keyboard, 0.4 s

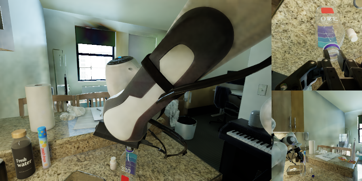R -14 309 463, 7 93 35, -94 -6 33, 22. Camera 539, 1 19 98, 100 -3 0

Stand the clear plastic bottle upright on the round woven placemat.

> d23 r23 w42 i4 e4 j4 x22
